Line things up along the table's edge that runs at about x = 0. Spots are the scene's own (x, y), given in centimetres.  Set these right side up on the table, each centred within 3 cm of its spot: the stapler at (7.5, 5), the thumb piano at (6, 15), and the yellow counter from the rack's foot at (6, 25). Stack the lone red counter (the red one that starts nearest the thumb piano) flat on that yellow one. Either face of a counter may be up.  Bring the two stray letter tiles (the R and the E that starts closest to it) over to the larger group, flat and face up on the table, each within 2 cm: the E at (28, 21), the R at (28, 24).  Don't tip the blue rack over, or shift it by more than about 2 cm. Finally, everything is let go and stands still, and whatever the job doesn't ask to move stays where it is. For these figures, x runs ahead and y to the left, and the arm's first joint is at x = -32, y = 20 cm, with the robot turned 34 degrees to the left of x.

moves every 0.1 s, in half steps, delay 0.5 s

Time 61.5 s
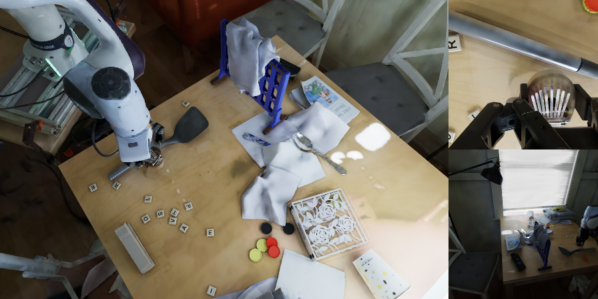C563 R443693342498600503560499580052e385543392

R469536509491514496490
R494546499493508497490
R509542495495504496490
R518538491495502496490
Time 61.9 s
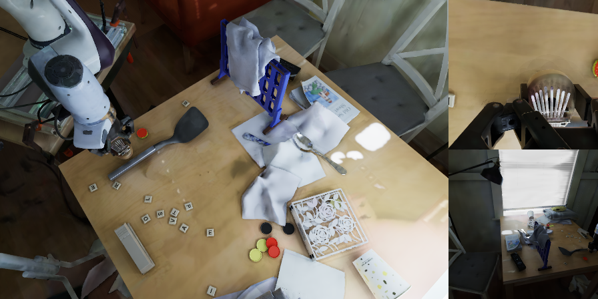C563 R420694351497600504574499567052e378537400

R520530490495502496490
R520524485495502496490
R521520484
R519518483
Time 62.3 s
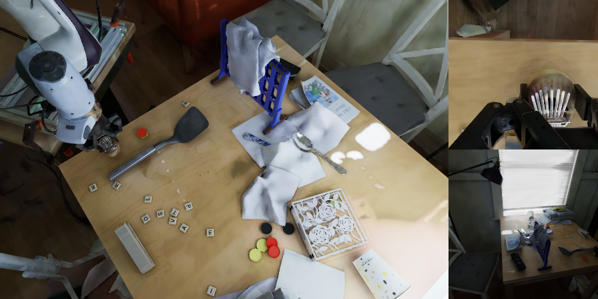C563 R411698354497600502579501562052e377536401

R518516482
R519516483
R520514481
R520514481
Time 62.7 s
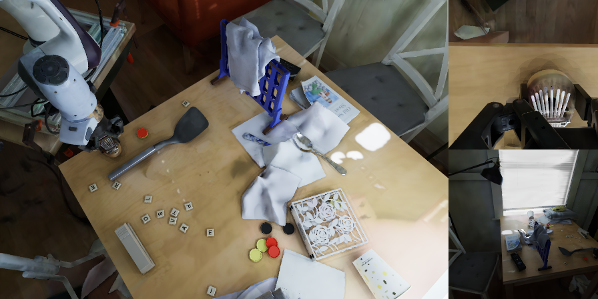C563 R412701355498600503579500561052e378538397

R520512481
R519512483
R516512486
R511510492
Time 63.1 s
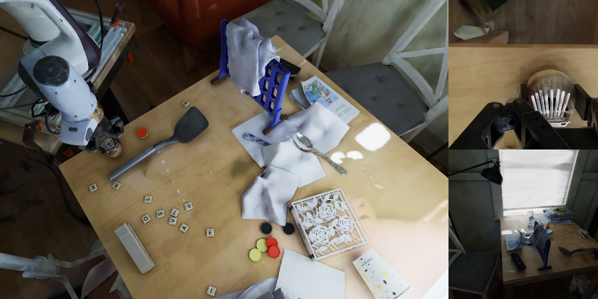C563 R411701355498600503579500561052e378538397

R505506494
hold
hold
hold
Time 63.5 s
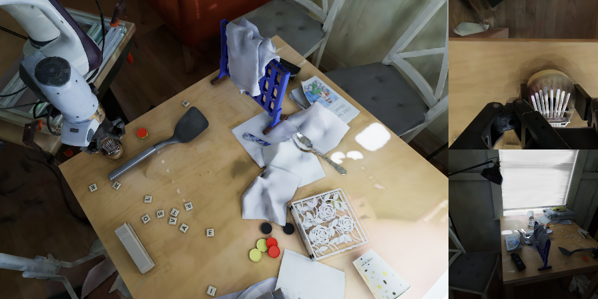C563 R413702353499600501579500561052e379539395

R499496502
R498496504
R499496502
R499496502
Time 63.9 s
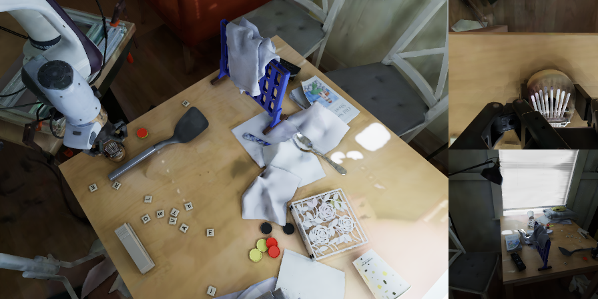C563 R414704352500600501579500561052e380540393

R498496504
R498496504
R498496504
R499496502
R498496504
R496496503
R497496501
R496496503
R496498503
R498498504
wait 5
R500500500500500500518
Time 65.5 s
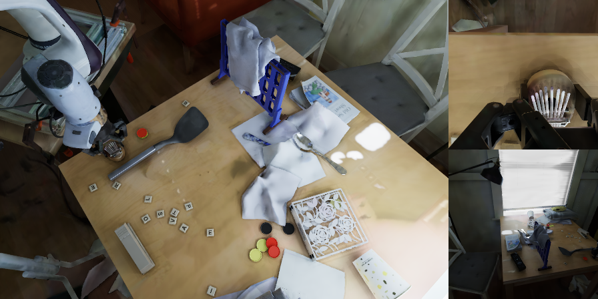C563 R414703353500600501579500561052e379540394

R500500500500500500518
R500500500500500500518
R500498500500500500512
R500472500
R500446500
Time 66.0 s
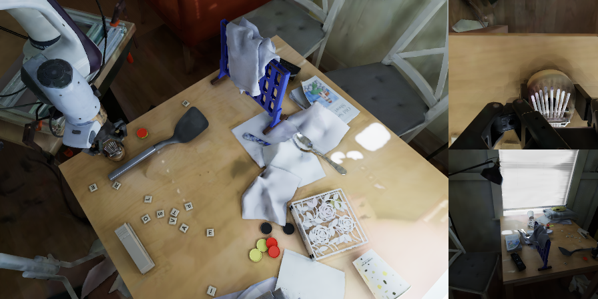C563 R414703353500600500579500561052e379540394

R504414473501508503492
R503390444501514503492
R510410396501526503480
R523438362502534501486
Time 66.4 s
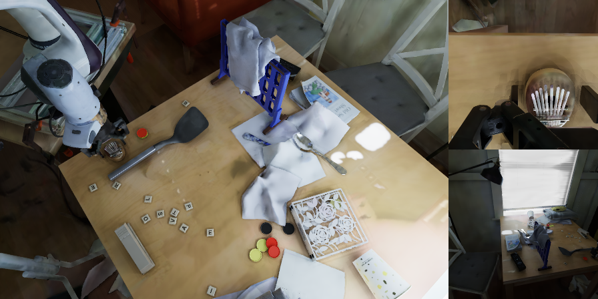C563 R414703353500600500579500561070e379539396

R529480358504536500479
R532514365508538497488
R527548408510526498490
R520570445510516498500
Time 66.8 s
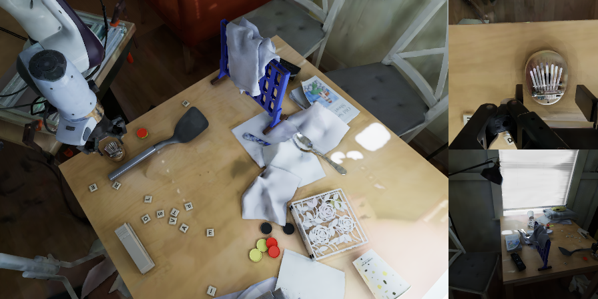C563 R416690346499600499584501555059e376535402

R515566474511506501500
R513552486509502500500
R511534486
R509522486
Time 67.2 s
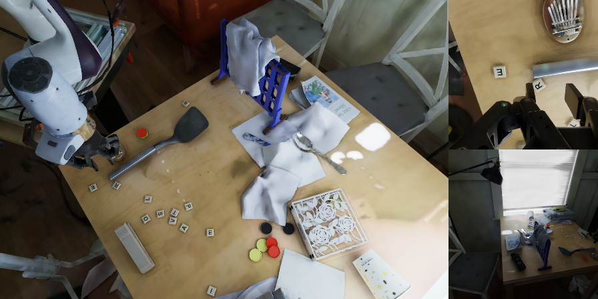C563 R418684327499600496592502540038e376536400

R507518486
R506518487
R504518491
R503516495
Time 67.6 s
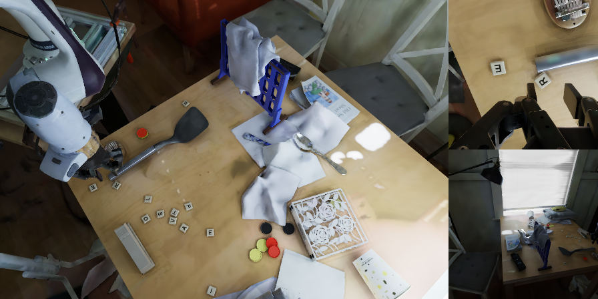C563 R419690326499600500593501537038e377540394

R502510496
hold
hold
R498494504
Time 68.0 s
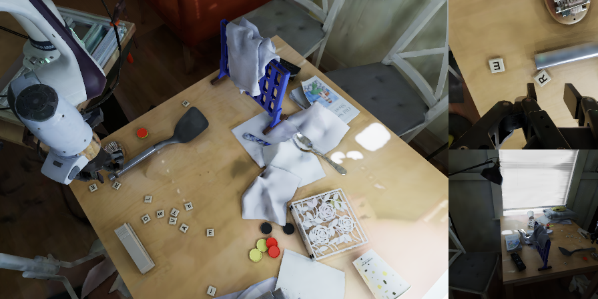C563 R420691325500600500593500537038e377541392

R498494504
R498494504
R496494503
R496494503
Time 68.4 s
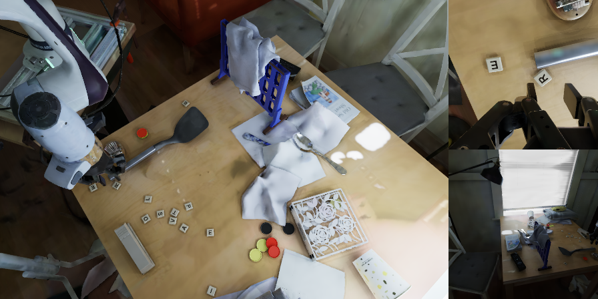C563 R420693324500600501593500537038e377542389

R496494503
R496494503
R496494503
R496496503
R498498504
R498500504
R497500505
R497500505
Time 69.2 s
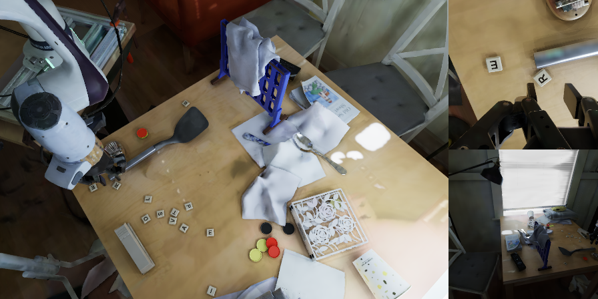C563 R420693324500600501593500537038e377542390

R498500504
hold
hold
hold
hold
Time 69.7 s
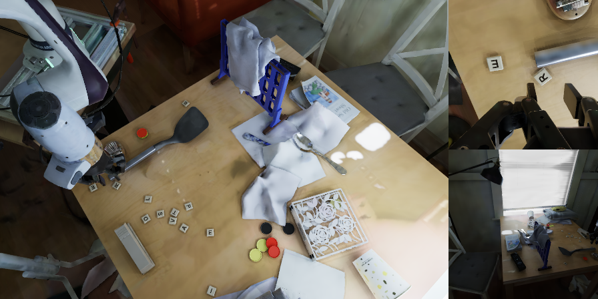C563 R420692324499600501593500537038e377542390

R501514498
R501526498
R501540498
R504552495
R508556493
R512554493
R514548489
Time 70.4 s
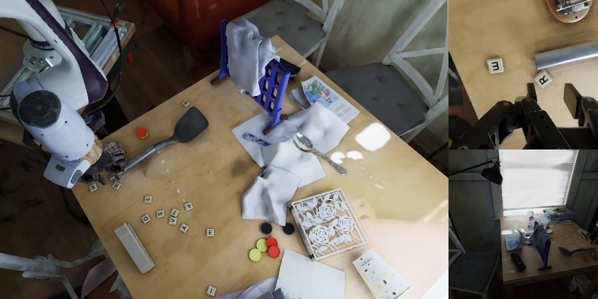C563 R420692325499600501593500537038e377542390

R515540487
R516534486496504498500
R515530483496504498500
R517528484496504498500
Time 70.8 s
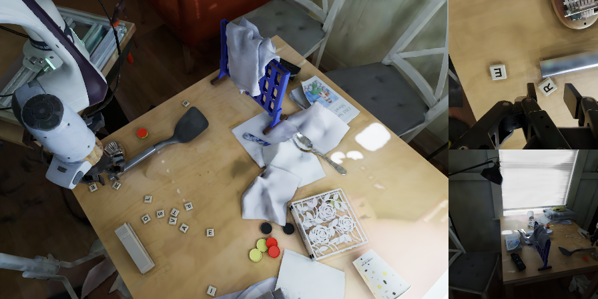C563 R418696325498600502592501539038e378543388

R517526484497506496500
R515526483497506496500
R515526483497504496500
R515526483
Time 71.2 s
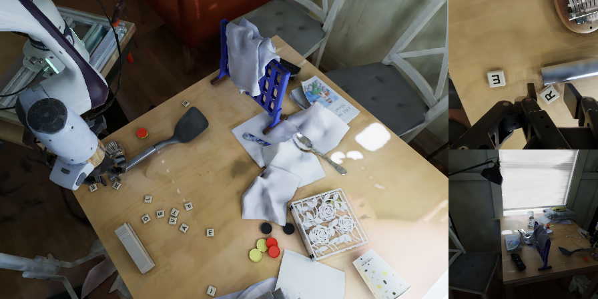C563 R418700326498600502592501539038e379545386

R515526483
R515526483
R515526483
R515524483
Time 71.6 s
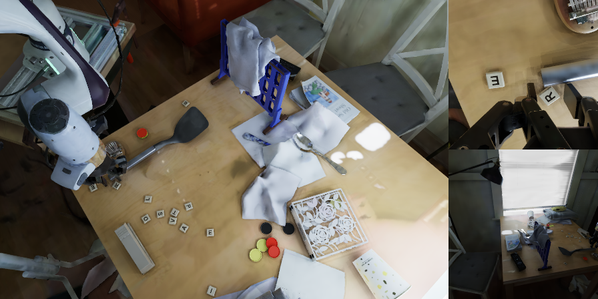C563 R418700326498600501592501539038e379545386

R517524484
R517522484
R517522484
R513520486
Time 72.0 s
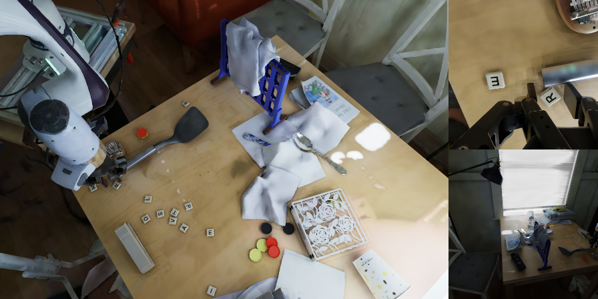C563 R418701326498600501592501539038e379546385

R510516489
R503508493
R502502496
hold
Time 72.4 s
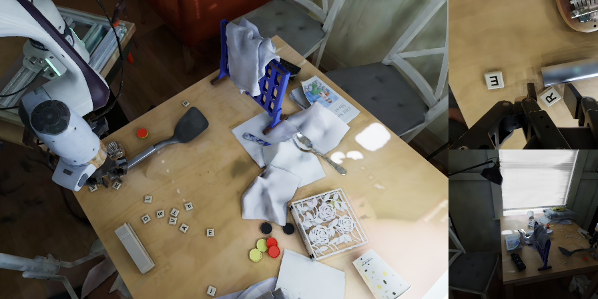C563 R419702326499600501592501539038e379546384

hold
hold
R498504504
R498504504
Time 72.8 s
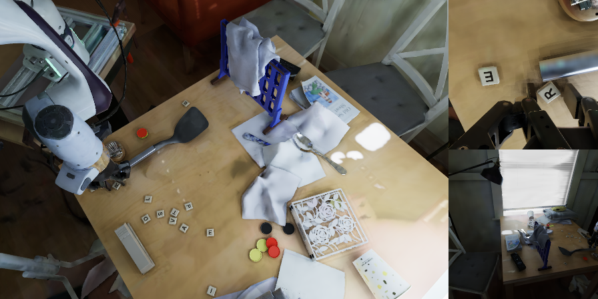C563 R420704324499600500593500537038e380548382

R498506504
R498508504
R498508504
R498506504
R498508504
R498508504
R498508504
R498508504
R498508504
R498508504
R498508504502502501462
R498508504502502501462
R500500500500500500500
R500500500500500500509
R500500500500500500510
R500500500500500500510
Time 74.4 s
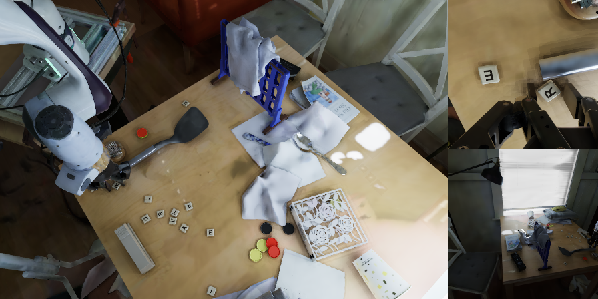C563 R420704324499600500593501538035e380548382

R500500500500500500505
hold
hold
hold
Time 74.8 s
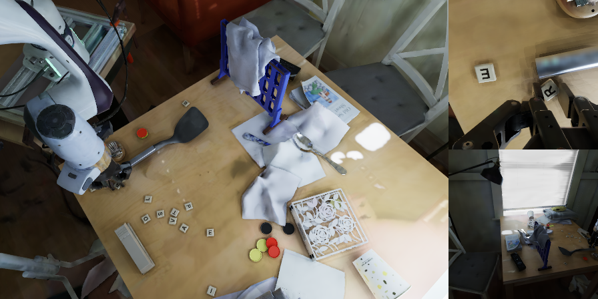C563 R421704324500600500593501538030e380548382

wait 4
R500498500500500500465
R500498500500500500465
R499500502500500500467
R495500502500500500475
R495500502500500500475
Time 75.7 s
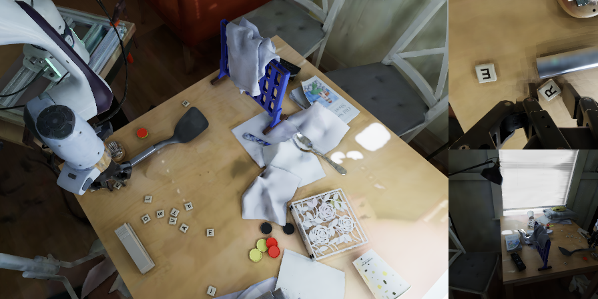C563 R421704324499600500593501538035e380548382

R495500502500500500475
R495500502
R495500502
R495500502
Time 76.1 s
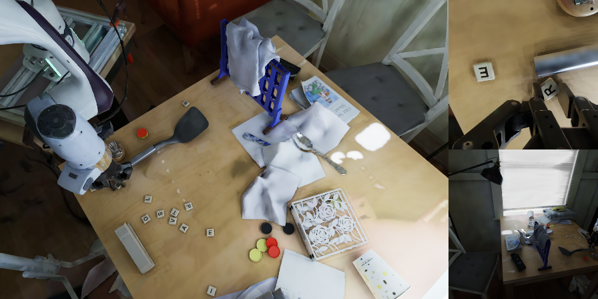C563 R422703323500600500593500538025e380548383

R495500502
R501482498
R504462495
R508450493
R512438493
R512444497
R510454503
R505466507
R505474509
R504476511
R504478506
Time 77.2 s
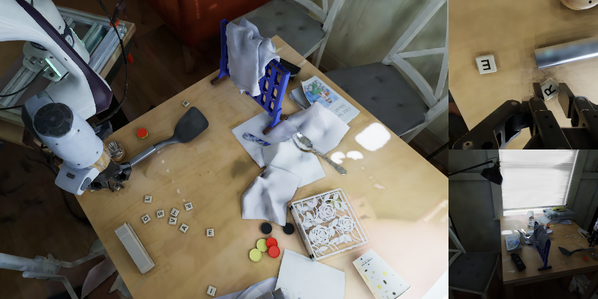C563 R422701322500600498593500538025e380547383

R503482504
R499490502
hold
R499504502
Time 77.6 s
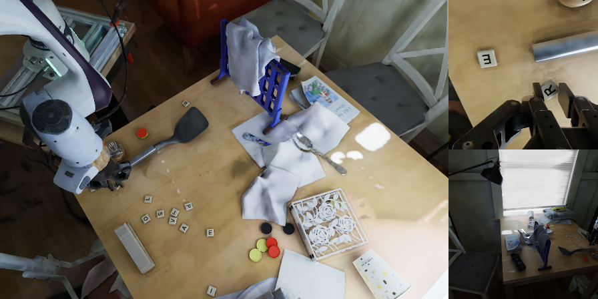C563 R423698322500600498593501537025e379546385

R499506502
R499506502
R501506503
R501506503
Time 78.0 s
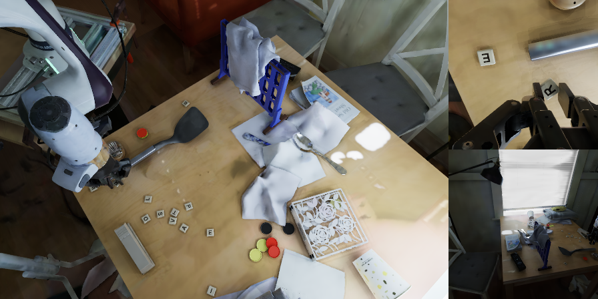C563 R423695322500600499593501538025e379544387

R502504501
R502504501
R501504498
R501504498
R501502498
R502502496
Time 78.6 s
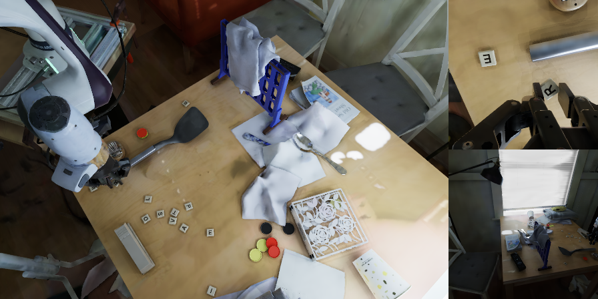C563 R423695323499600500593501538025e379544387

R502502496
R502502496
R502502496
R502502496
R502502496
R502500496
R511486496500494500490
R519472498500488500490
R562472497500456500490
R600474500502428501490
R631480501503406504490
R648490498502394505490
R650504493501388507490
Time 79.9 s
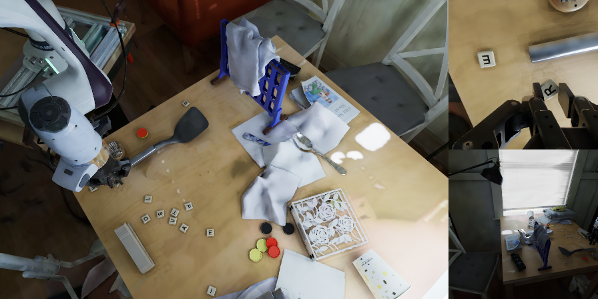C563 R424695322500600500592500540025e379544387

R649514490501386507490
R631534486501398507490
R614548484501412507490
R575558483501440507490
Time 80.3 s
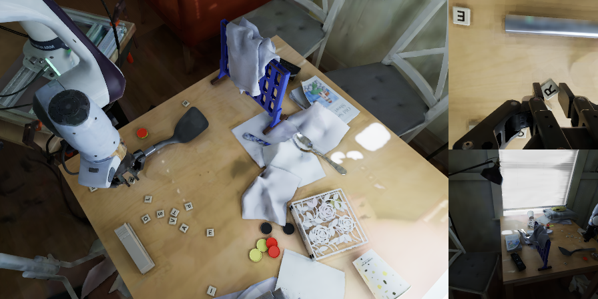C563 R438691323502600499573499568025e381545386

R545564482499462506490
R518550482499480506490
R504536482497488505490
R500520482497494507490e520516496
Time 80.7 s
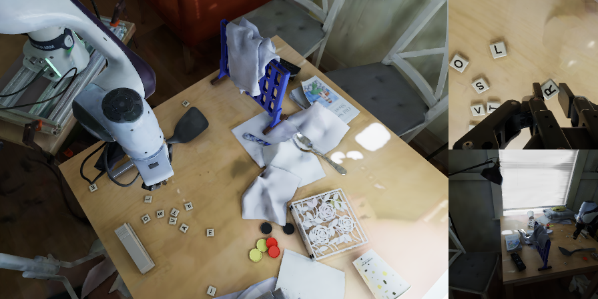C563 R462693324502600500522500598025e388553380

R499510484495494506490e519508502
R502506487495496506490
R503504490496496505490
R503504490496498505490
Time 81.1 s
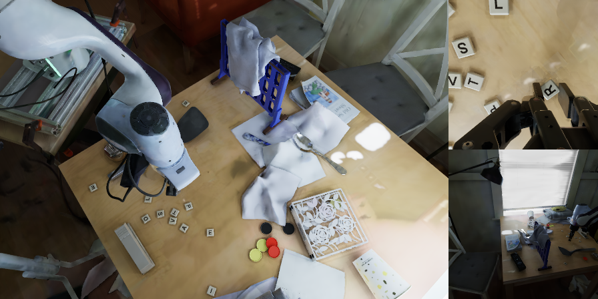C563 R468701324502600502508498600025e391560374

R503504490
R503504490
R503504490
R503504490
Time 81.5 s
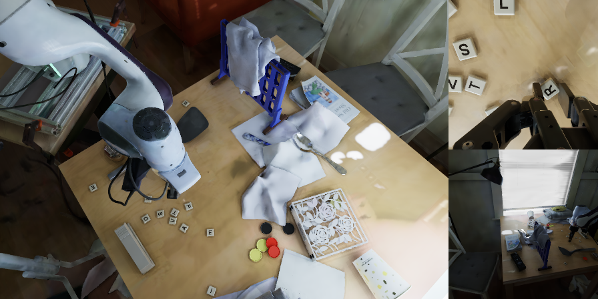C563 R467703323501600501506499600025e392562374

R502502492
R501502494
hold
hold
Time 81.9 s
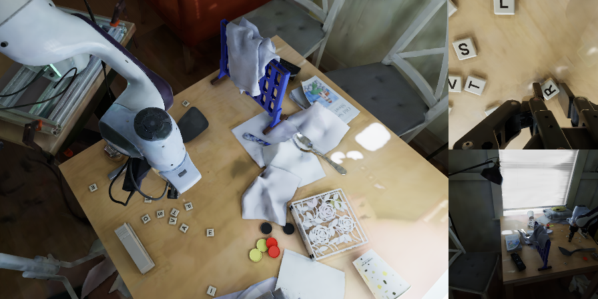C563 R467703323501600501506499600025e393562374

hold
hold
hold
hold
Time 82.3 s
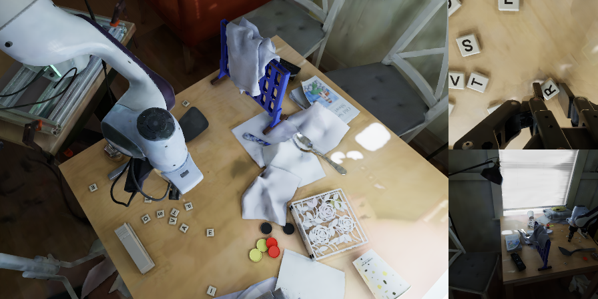C563 R468703322500600500505500600025e394562374

hold
hold
hold
hold
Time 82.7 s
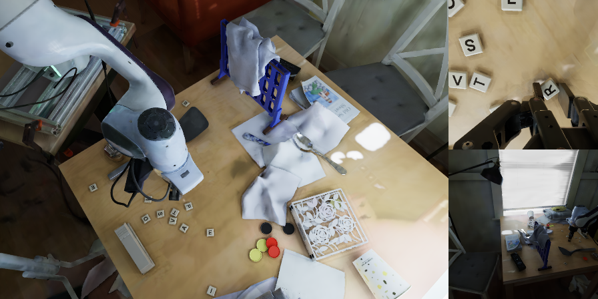C563 R468703322500600499505501600025e394562374

R499498502502500501516
R499498502500500500516
R501498503501500498516
R501496503501500498510
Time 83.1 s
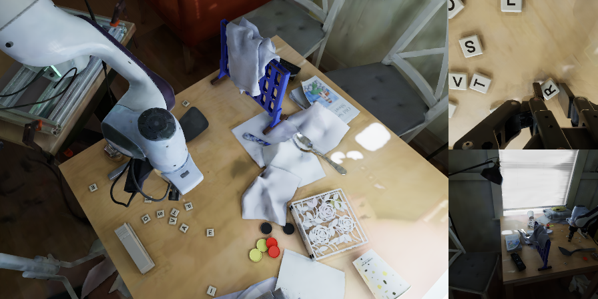C563 R468703322499600499506501600025e394562374

R501474503
R498452504501498498500
R456434503500486509500
R411422504500476518500
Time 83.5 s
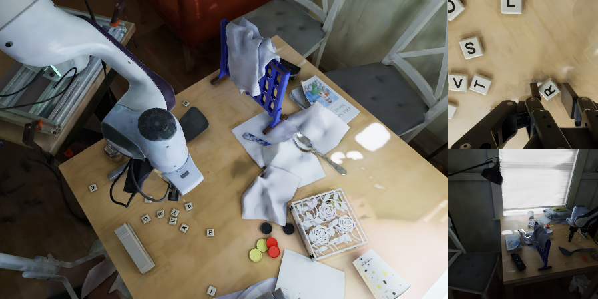C563 R467703322499600500506500600040e394562374

R365434508500462527500
R335452515498454532500
R318470523494450535500
R313482527493448537500
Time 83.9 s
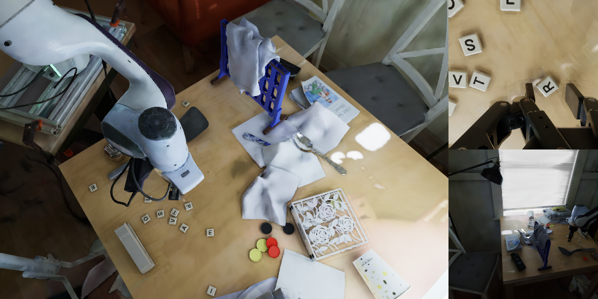C563 R468702322499600500505500600041e393561374

R313484527491448536495
R318482527490448535495
R337480525490452531494
R354478525490456524500
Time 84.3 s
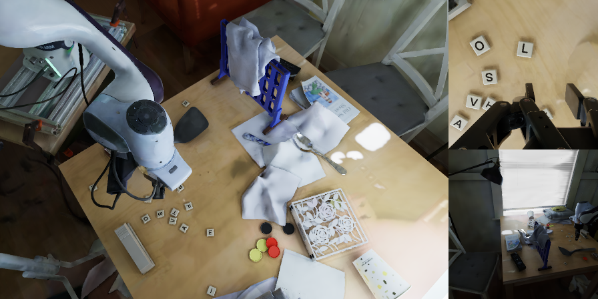C563 R452695320486599498489500599041e389555378

R388480524492464516500
R415480523493470510500
R450482520496480503500
R475484519498488499500
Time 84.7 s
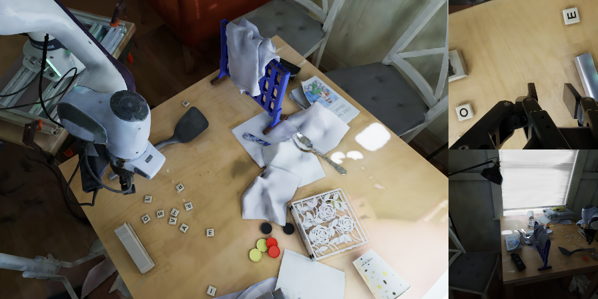C563 R422695321465593486463500593036e384548384

R494486517500492496500
R499488515499494493500
R502490514501494494500
R500490513501496494500
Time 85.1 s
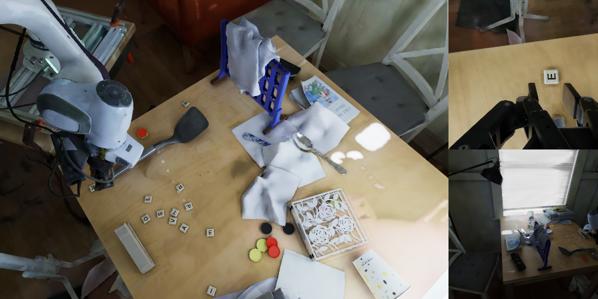C563 R407694322458588477450499586035e382544388

R498490513
R498492508
R497496505
hold
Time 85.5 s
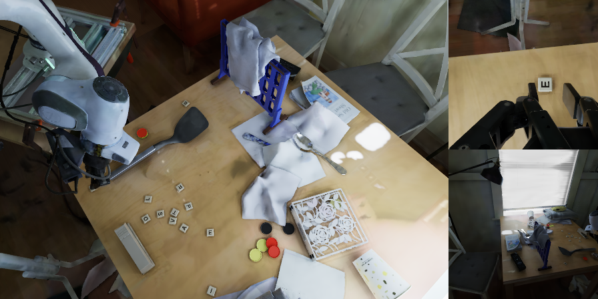C563 R406693323459588476448499586035e381543389

hold
hold
R503504499
R503504499
